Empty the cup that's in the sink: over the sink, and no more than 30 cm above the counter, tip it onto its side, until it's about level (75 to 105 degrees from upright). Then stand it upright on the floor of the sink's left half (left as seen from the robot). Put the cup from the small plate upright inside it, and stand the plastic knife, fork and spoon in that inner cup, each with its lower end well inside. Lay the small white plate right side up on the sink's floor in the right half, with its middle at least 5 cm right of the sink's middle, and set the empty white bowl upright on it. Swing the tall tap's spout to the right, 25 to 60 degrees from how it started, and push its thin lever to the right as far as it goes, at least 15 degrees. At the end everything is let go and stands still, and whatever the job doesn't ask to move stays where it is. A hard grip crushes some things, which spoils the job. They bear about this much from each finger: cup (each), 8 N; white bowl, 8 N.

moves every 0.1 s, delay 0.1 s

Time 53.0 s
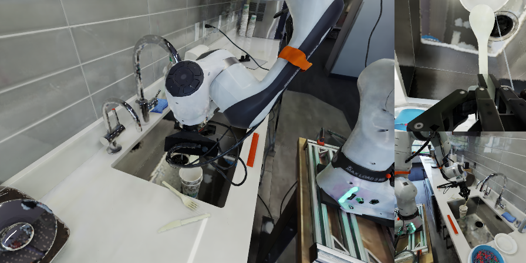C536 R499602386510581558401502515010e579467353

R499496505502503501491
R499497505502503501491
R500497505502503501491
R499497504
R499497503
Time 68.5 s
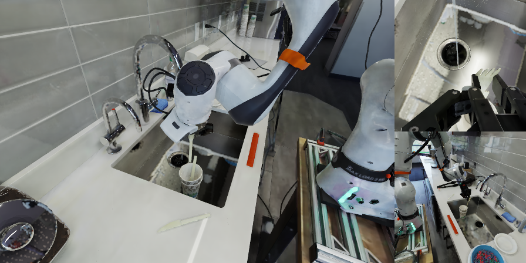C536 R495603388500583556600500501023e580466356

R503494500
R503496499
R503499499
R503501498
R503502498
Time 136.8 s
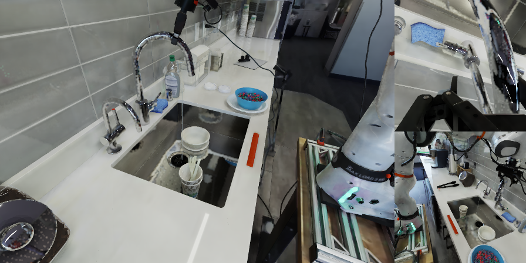C536 R473543450469594486507488401070e587468381

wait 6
R504491495
R507483490
R515467491
R521454494
R536451493500501500519
R548454491500501500519
R547467489500501500517
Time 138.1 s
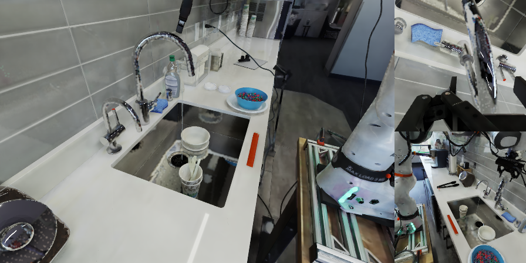C536 R481529448469594486508488401081e591465377

R543480486500500500507
R529493487
R517501490
R509505493
R505505496
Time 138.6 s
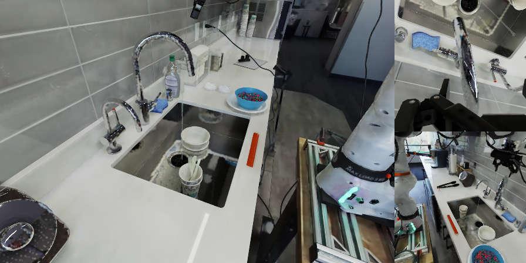C536 R491523445469594486508488401089e598461372

R504504497
R503502498
R502501498
hold
hold
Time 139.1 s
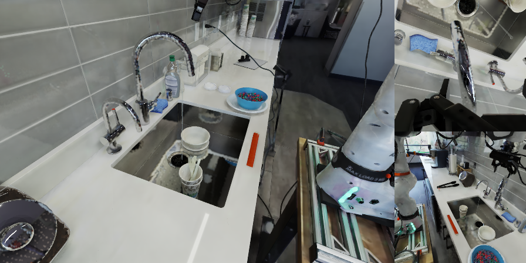C536 R492524444469594485508487401089e599461371

hold
R499500502
R498501502
R499501502
hold
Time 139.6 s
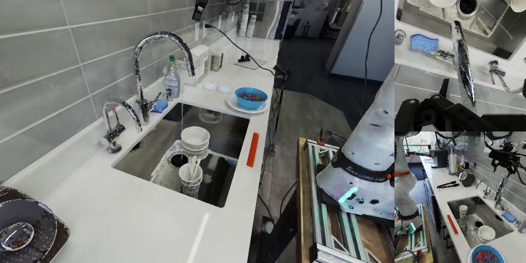C536 R492524444469594486508488401089e599461370

hold
hold
hold
hold
hold
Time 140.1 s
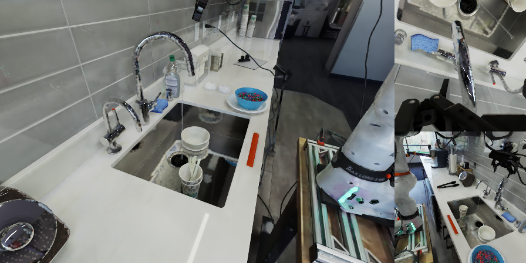C536 R492524445469594486508488401089e599461370

hold
hold
hold
hold
hold
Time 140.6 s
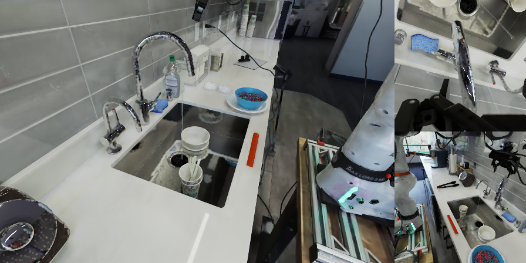C536 R492524445469594486508488401089e599461370

hold
hold
hold
hold
hold
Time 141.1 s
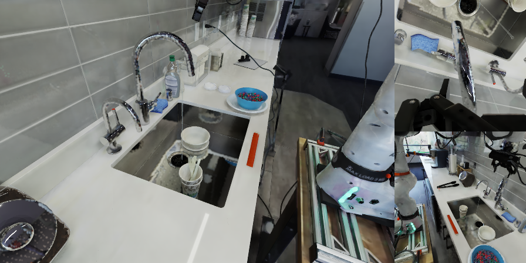C536 R492524445469594486508488401089e599461370

done
